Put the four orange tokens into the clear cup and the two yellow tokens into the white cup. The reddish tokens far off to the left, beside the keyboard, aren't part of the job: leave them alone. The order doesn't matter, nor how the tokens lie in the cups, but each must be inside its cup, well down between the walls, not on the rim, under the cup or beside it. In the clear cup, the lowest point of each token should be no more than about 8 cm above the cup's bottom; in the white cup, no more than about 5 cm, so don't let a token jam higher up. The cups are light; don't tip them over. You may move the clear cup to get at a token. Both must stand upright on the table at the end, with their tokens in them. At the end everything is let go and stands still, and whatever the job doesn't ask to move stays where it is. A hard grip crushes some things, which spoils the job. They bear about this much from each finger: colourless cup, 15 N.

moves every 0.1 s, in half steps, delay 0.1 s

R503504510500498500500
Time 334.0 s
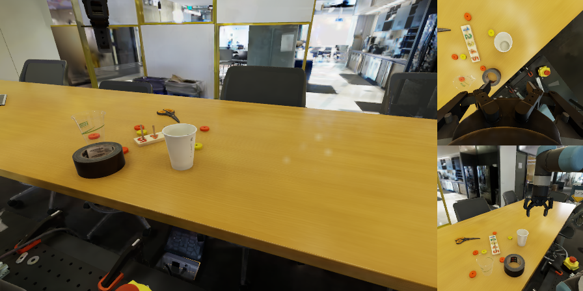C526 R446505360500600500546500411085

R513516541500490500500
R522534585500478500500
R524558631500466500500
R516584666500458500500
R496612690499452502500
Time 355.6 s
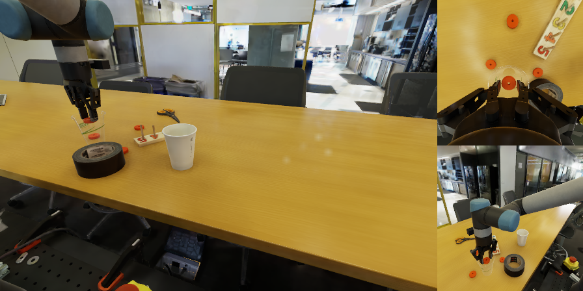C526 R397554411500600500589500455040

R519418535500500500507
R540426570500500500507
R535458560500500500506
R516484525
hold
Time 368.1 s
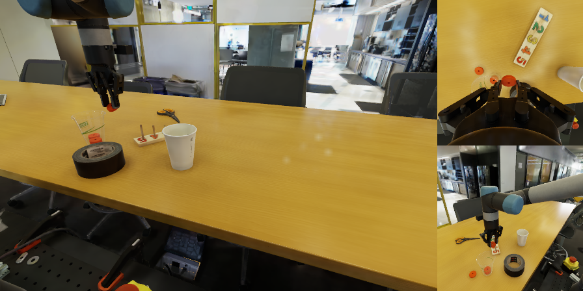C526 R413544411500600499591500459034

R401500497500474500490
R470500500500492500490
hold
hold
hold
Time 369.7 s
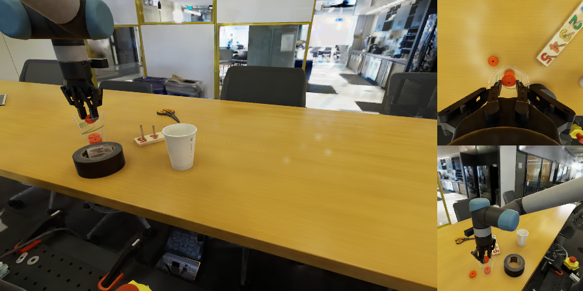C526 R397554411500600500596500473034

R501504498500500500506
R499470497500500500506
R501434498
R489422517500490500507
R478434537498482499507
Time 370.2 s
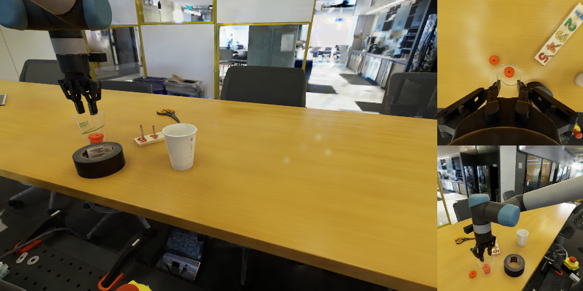C526 R397547411500600500596500473040

R469444548498474499507
R473446545496472499500
R473448545496468500500
R473448545496468500500
R481468529498480499500
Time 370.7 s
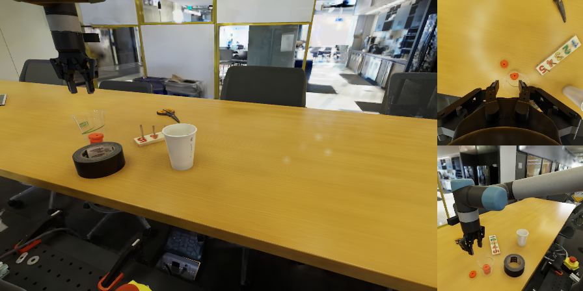C526 R391534421500600497600499494048

R491486512500492500500
hold
hold
hold
hold
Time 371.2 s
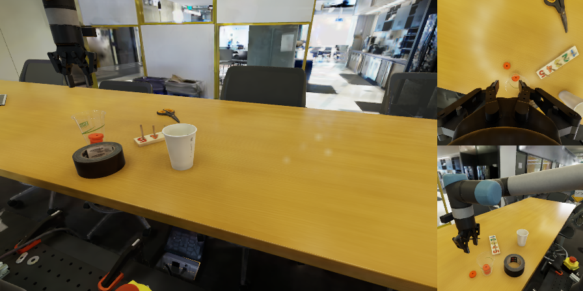C526 R389532424501600496600499500048

R499516504500494500500
R494560515498478499500
R491618524496458499500
R487662525494444498500
R486674516492440499500
R487654506492448499500
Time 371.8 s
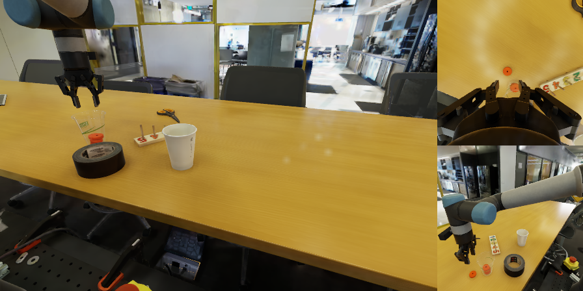C526 R388553428502600495596499526048

R492606499494464500500
R495550496498484499500
R497516497
R499504497
hold
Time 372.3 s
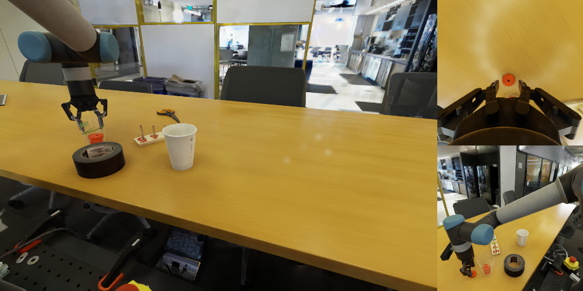C526 R386570428504600493589500545048

hold
R499514497
R501526496
R501534496
R501532496
R501520498
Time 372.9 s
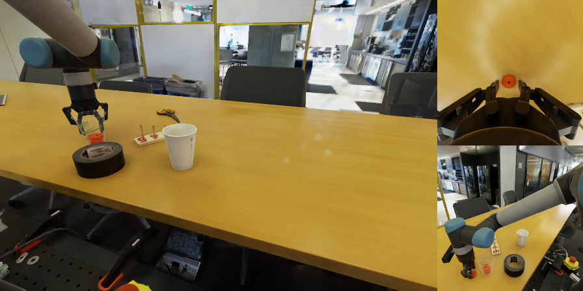C526 R386574428504600493589500545048

R501510498
R501504498
R501504498
R502504501500500500460
R502502501500500500460
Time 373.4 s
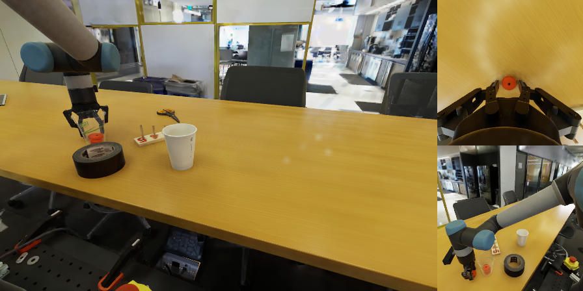C526 R386576427504600493589500545046

R500500500500500500460
R501498498498500499466
R502478501500500500466
R499460504500500500466
R497430508
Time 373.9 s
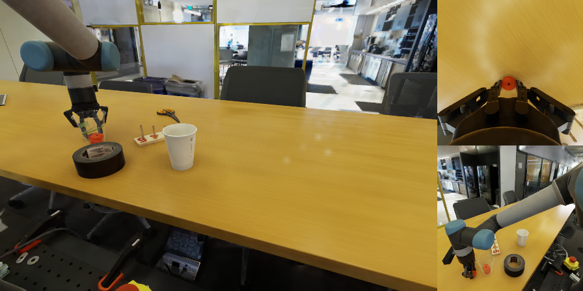C526 R386574427504600492589500546034

R497412509
R497398509
R496398511504500501490
R499400502511500506490
R504402495518500509490
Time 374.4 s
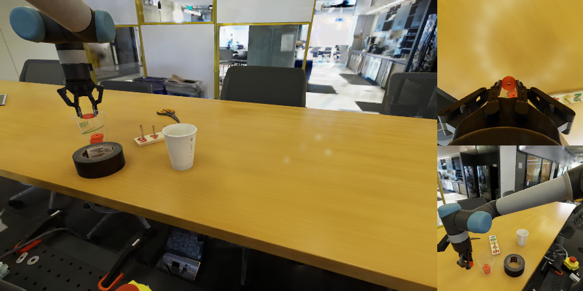C526 R386555429504600493589500546034

R505436493514500507490
R503470499508500503490
R500496500
R502496501
R502496501
R500496500
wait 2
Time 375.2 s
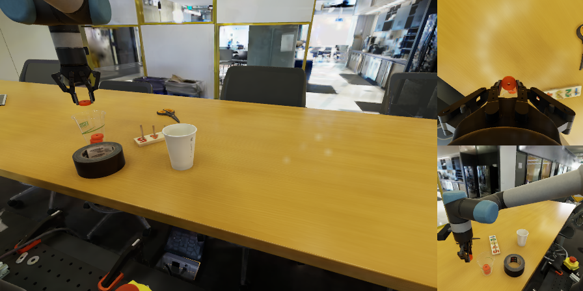C526 R386546428500600500589500546034

R516498480
R548496434
R572498392
R563502398
R531502445
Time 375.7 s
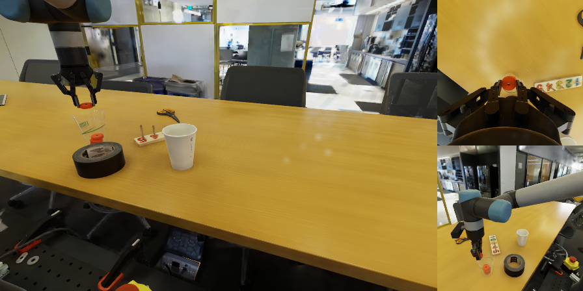C526 R395545415500600500589500546034

R507502486
hold
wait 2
R500514500
R500526500
R500534500
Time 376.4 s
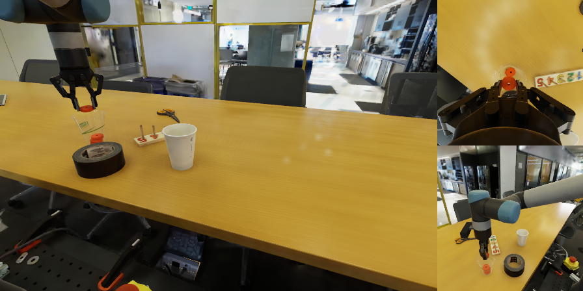C526 R397546411500600500589500546034

R502534501
R502536501
R502534501
R500522500
R501512498
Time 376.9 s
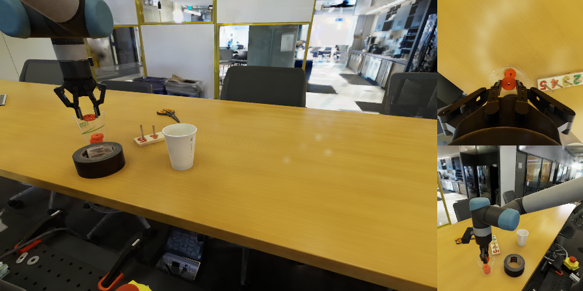C526 R397553411500600500589500546034

R501506498499500502514
R501506498499500502506
R500466500500500500506
R500430500
R499394502500500500540
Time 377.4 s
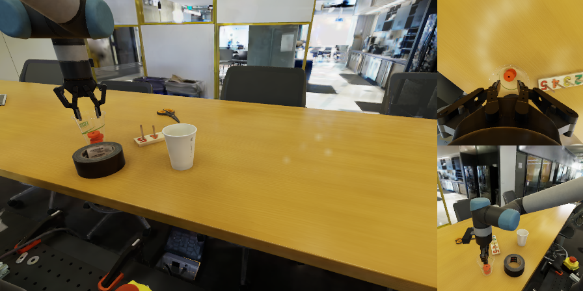C526 R397551411500600500589500546040

R500386500500500500540
R500386500500500500540
R502394501501500498531
R499436502500500500520
R499472502500500500509
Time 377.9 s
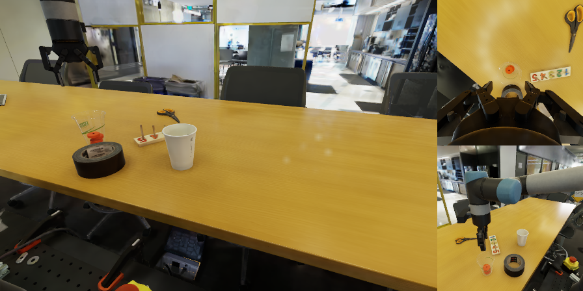C526 R397528411500600499589500546080

hold
hold
hold
hold
hold
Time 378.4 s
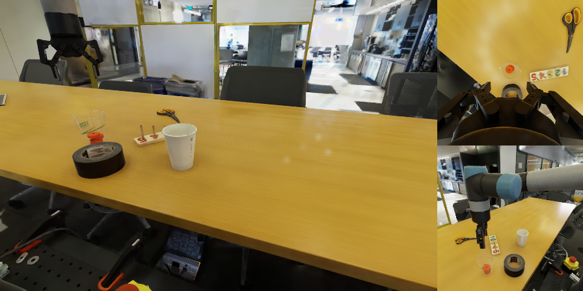C526 R397526411500600499589500546085

hold
hold
hold
hold
hold
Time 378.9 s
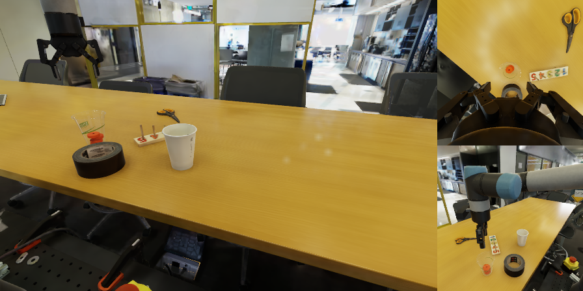C526 R397526411500600499589500546085

hold
hold
hold
hold
hold
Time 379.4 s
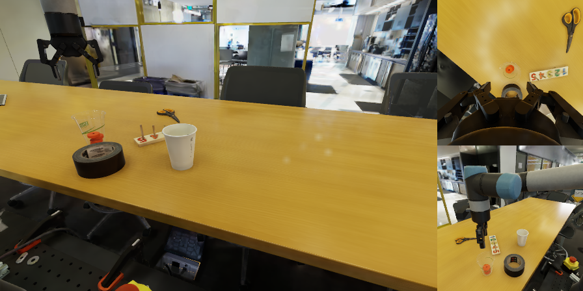C526 R397526411500600499589500546085

done
